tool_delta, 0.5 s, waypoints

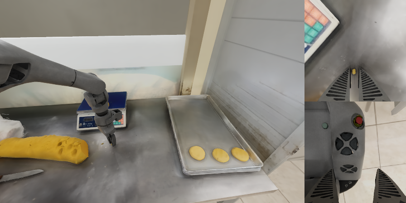R 254 1049 -76, 0 100 -2, 100 0 1, 119. L -239 632 451, 1 100 0, 75 -1 -66, 23. Base. Camera 648, 0 59 81, 100 0 0

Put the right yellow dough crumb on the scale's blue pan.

R500500500500500500499 L499498502501500500483 B500500500
